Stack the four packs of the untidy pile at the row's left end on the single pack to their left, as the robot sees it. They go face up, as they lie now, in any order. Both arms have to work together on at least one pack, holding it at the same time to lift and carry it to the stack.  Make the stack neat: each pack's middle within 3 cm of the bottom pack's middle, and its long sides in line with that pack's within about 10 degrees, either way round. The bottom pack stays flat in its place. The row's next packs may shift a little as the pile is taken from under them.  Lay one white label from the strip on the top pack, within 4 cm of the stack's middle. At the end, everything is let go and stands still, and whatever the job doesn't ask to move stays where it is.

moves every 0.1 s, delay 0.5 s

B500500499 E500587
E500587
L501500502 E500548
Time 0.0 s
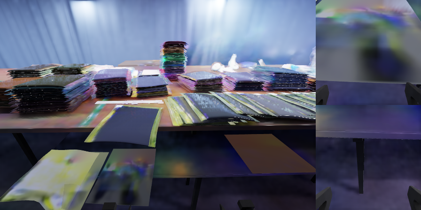C526 R580660334501536593600496500089e576650175 L460661333503536593600496498089e463650174 E500531

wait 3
B495500499
B490500499
B485500500
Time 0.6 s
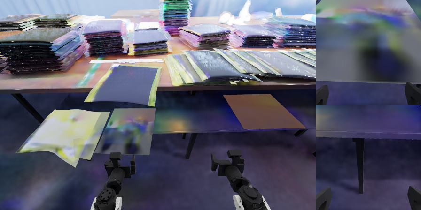C543 R576659326503536593600496498089e569649167 L456660327505536593600496496089e457649167 E500544

B481500500
B479500500
B479500500
B484500500
B489500500
B494500500
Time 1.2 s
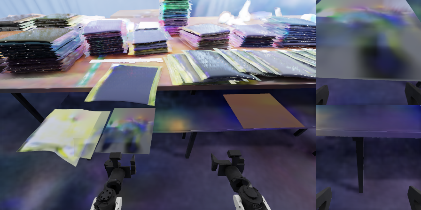C543 R576657324502536593600496500089e571647165 L456658323504536593600496498089e459647164 E500544

hold
hold
hold
R500493500e500493500 L500493500e500493500
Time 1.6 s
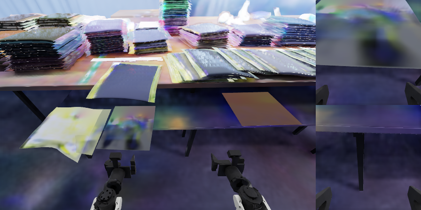C543 R576657326502536593600496499089e570647167 L456658326504536593600496497089e458647167 E500544

R500486500e500486500 L500486500e500486500
R500480500e500480500 L500480500e500480500
R500478500e500478500 L500478500e500478500
R500478500e500477500 L500478500e500477500
R500477500e500477500 L500478500e500477500
R500477500e500477500 L500477500e500477500
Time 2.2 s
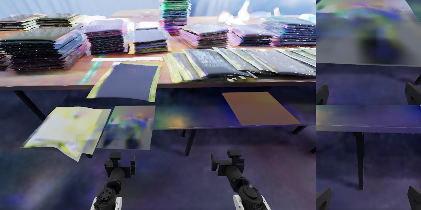C543 R576656326502536593600496499089e570646167 L456657326504536593600496497089e458646167 E500544

R500477500e500478500 L500477500e500478500
R500477500e500478500 L500477500e500478500
R500477500e500478500 L500478500e500477500
R500478500e500477500 L500478500e500477500
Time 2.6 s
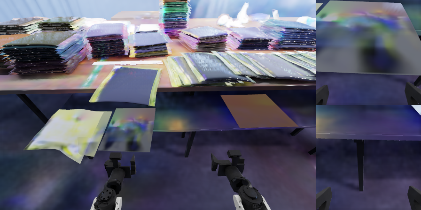C543 R579655324502536593600496500089e574645165 L459656323504536593600496498089e462645164 E500544

R500477500e500477500 L500477500e500477500
R500477500e500477500 L500477500e500477500
R500477500e500478500 L500478500e500477500
R500478500e500478500 L500478500e500478500
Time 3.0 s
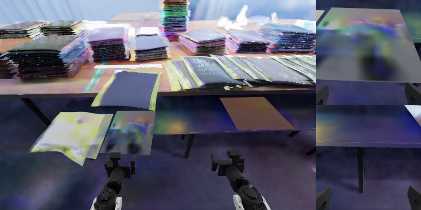C543 R576652328501536593600496500089e572642169 L456653327503536593600496498089e460641168 E500544

R500478500e500478500 L500477500e500478500
R500478500e500477500 L500477500e500477500
R500477500e500477500 L500477500e500477500
R500477500e500477500 L500477500e500477500
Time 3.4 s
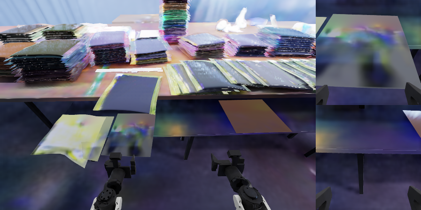C543 R576655326501536593600496500089e572645167 L456656324503536593600496498089e460644165 E500544

R500477500e500477500 L500478500e500477500
R500477500e500477500 L500478500e500477500
R500481500e500481500 L500481500e500481500
R500488500e500489500 L500488500e500489500
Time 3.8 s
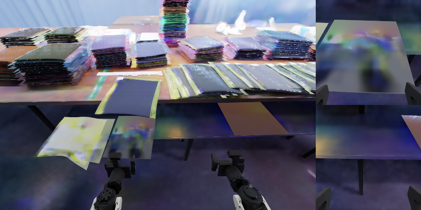C544 R577656325502536593600496499089e570646166 L456657326504536593600496497089e458646166 E500544

R500495500e500494500 L500495500e500494500
Re500496500 Le500496500
Re500496500 Le500496500
Re500496500 Le500496500
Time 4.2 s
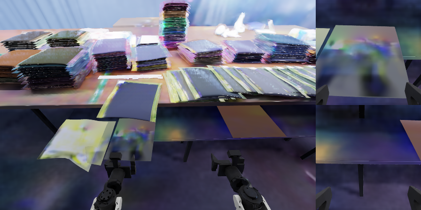C542 R576655328501536593600496501089e573646169 L456656326503536593600496499089e460646167 E500544

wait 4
R503485500502500500500 L510480501503504506500
R505470500505500501500 L521461502507508512500
R508459501506500501500 L527447503510510515492
R507459500506499501500 L524446504510509515492
R506460500506499501500 L523447504510508515492
R507460500506499500500 L525447504510508515500
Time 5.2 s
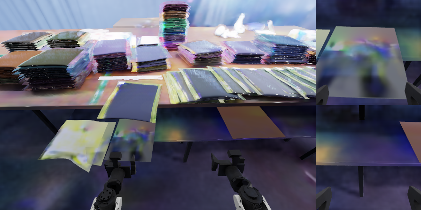C543 R577654327502536593600496500089e572645168 L457655326503536593600498497089e458645167 E500544

R506460501506499500500 L525447504510508515494
R506459501506499501500 L523447505510507515500
R506459501507499501500 L524446505511507515493
R507459501507499501500 L525446504512507515500
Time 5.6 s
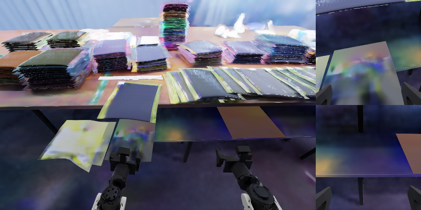C543 R580639326501529596600498500089e573645168 L468635327509526596597520486080e449645170 E500544

R504474501504499500500 L515465503507505509500
R501488501 L504484502503502504500
R499497501 L499496501
hold
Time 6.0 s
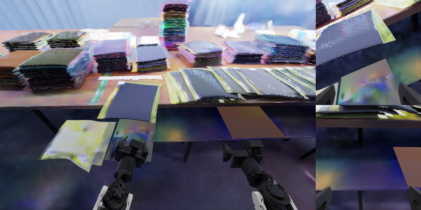C543 R583624326500521598600499500089e575646170 L478616328514516598589541481072e439647178 E500544

hold
hold
hold
hold
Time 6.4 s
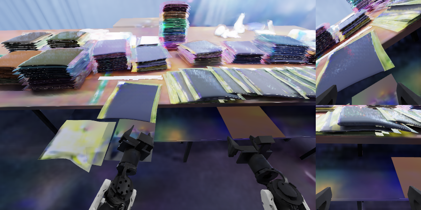C543 R584617327499517599600499501089e576647172 L482606329518510598584550480069e433648186 E500544

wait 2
R503499506501497495500 L513500507501501505500
R506499513502495489500 L526500515503503510500
R508498516503494487500 L532498518503505511500
R508496516504494487493 L527491521505504512493
R508496516504493487493 L527494521505503513493e501504540
R508498515503494488500 L529494519505504512500e505504536
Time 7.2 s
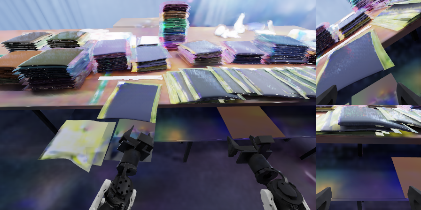C543 R584618327498518598600498503089e579647173 L483608329516511598583552480069e432648188 E500544

R509497516504494488500 L529497520504503511500
R508497516505493487500 L531495520504503511500
R508497515504494488500 L530494520504504511500
R509497516504495488494 L527491521505504511493e510500535
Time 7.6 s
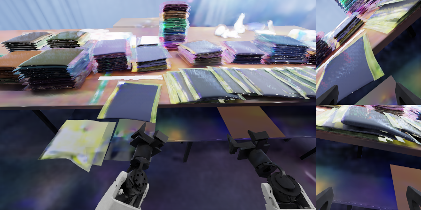C543 R586618333491514599597480511082e591646177 L496608336521510597572566478062e431649200 E500544

R508496517505494487494 L529494521505504512493e515500532
R508497516505494488500 L530496519505503510500
R508497515505494488500 L535495517504504510500
R507498515505494488500 L531493520506504512500
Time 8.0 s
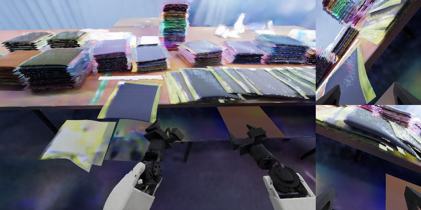C543 R589618339485512598592464518082e604644182 L508610342525510596560577477062e432650213 E500544

R506499515505494488500 L528491521506503511500e517497529
R506498515505494488493 L528492521506503511493e522498525
R506498516506494488493 L534495518505504510493
R507497515506495489500 L534498516504504510500
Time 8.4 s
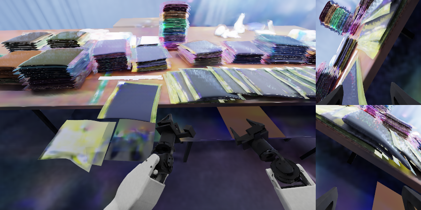C543 R593617345479508598583448522075e614641188 L520611349528510595545587478055e436650225 E500544

R507498516506495489500 L531492520505504511500
R506498516506494489500 L529491522506503511500e519492529
R507498515506495489500 L529491521506503510500e521493525
R508496515507495489493 L534493517506504510493
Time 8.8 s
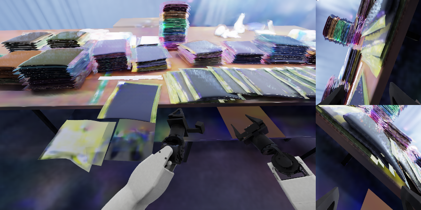C543 R595617351473505596571434524068e623638194 L532611356531508595530594482048e441649237 E500544

R506497516507495489493 L537497516505505511493
R507498516506496490500 L532497518505504511500
R508496517508495489500 L529491522506503510500
R508496518509494487500 L529491524507503510500
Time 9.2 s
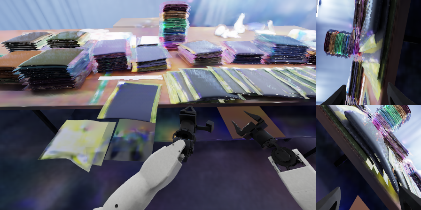C543 R598617357466503594558422523068e629635200 L542609364533506594514598489048e446647248 E500544

R507497515507496490500 L523492519505502507500
R508495517508496490493 L520497518503502505500
R508497519510494488493 L516498523503502505500
R509498523511494487492 L511502527502501504500
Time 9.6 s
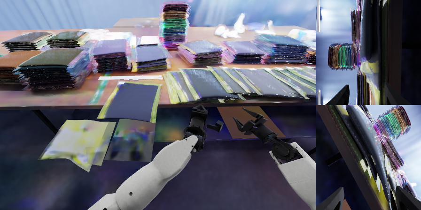C543 R600617363460500592544412519060e634632206 L555612369538507592498600493041e452643257 E500544

R513495525511495488500 L505500529
R508495525508496491500 L503497517
R504498522505497494500 L502495507
R502497518504498497500 L501496501
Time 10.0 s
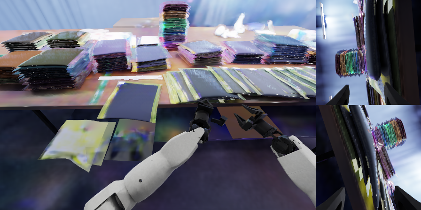C543 R602618370453497588528405512053e637629214 L563613377540507591489599498041e457639265 E500544

R500498514 L501496500
R499499511 L501496499
R497500509 L501496500
R496500508 L501497500
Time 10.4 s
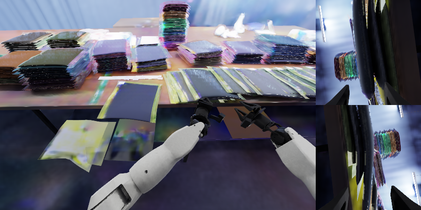C543 R606618379448494585514401502049e638627223 L564615385539507592486599499041e460637269 E500544

R497500507 L501498500
R496500507
R496500507
R496500504
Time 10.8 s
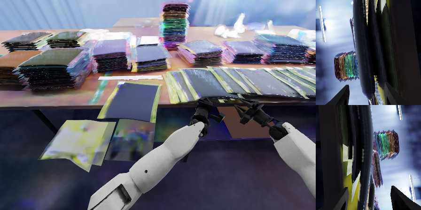C543 R608618384447494585512401500049e637627229 L564615384540507591486599499041e460637269 E500544

R497499501
R497499499
R497499499
R497499499
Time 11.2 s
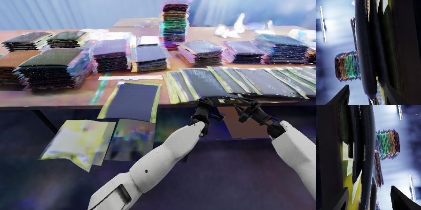C543 R608619387447494585512401501049e636627231 L564615384540507591486599499041e460637269 E500544

R497499500
R498500500
hold
hold
hold
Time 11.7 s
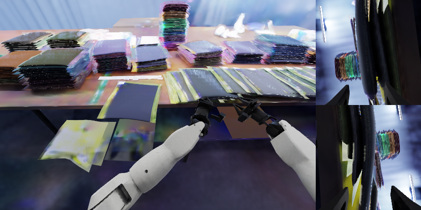C543 R607618387447493585512401500049e636628232 L564615384540507591486599499041e460637269 E500544

hold
L499496507
R500500500 L499493514
L498491519
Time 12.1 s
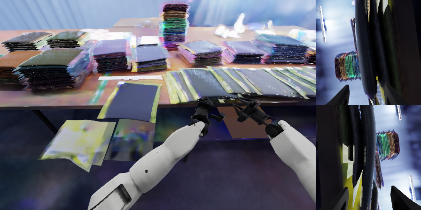C543 R607619387447493584513401500049e636628232 L564615384540507591486599499041e460637269 E500544

R500501500 L496493521
L497497520500500500495
L498499520500500500495
L498500516500500500485
L498500511500500500489
L498501505500500500477
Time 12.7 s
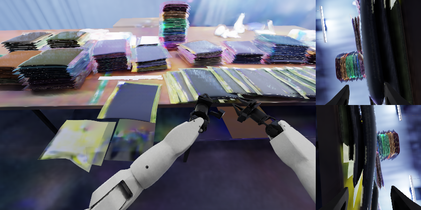C543 R607619387447493584513401500049e636628232 L564612390540506591487599500041e461635272 E500544

L498503502500500500484
L499502501500500500485
L499501500500500500492
R498499500 L497500499500500500494
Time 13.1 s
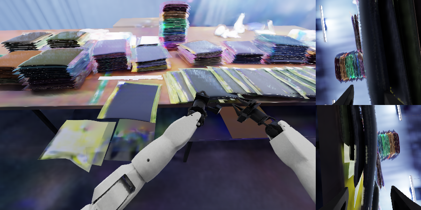C543 R607619387447493584513401500049e635628232 L563612396540506591487599500023e463633274 E500544

R497498500 L496499499500500500495
R485497500500500499500 L484500497500500499495
R475496500500500498500 L473499494
R468494499500500497500 L465497493501500497495
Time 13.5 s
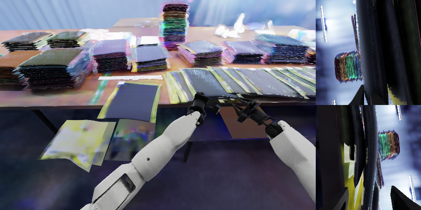C543 R607619387447493584513401500049e635628232 L563613397540506591487599500005e463633275 E500544

R469494499 L462498493501499497495
R474493500501500498500 L466498490501498497495
R477495501 L470498485
R480495501500501498493 L475498480
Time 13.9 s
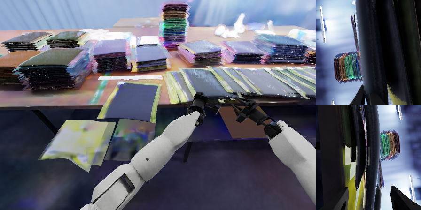C543 R603619387447494585511401500049e634629232 L561612395542506590488599499005e460634273 E500544

R482495500500501498493 L478497477501500498495
R485495500500500499487 L481498480
R488496501500500499491 L483498484
R493497501500501500477 L490498491
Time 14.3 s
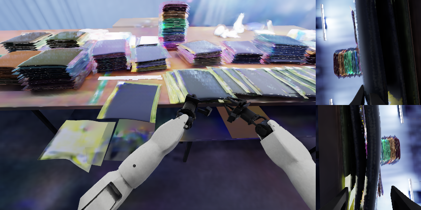C543 R592618387446495584508400499049e632631233 L549613391541505591491600499005e450637268 E500544

R497497500500500500482 L494499497
R499499500499500500478 L496498501
R500499500499500500488 L497498501
R500499501500501499490 L497498501
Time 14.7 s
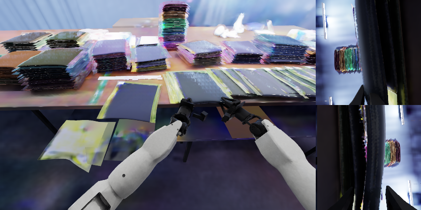C543 R586617387446496584507400499032e630632234 L542613383542504591492600499005e444639263 E500544

R500499501500501499491 L497497501
R495492500500500497491 L492493501500499498495
R490485500500500496491 L487488500500499496495
R487482500500500496491 L484486500501500496495
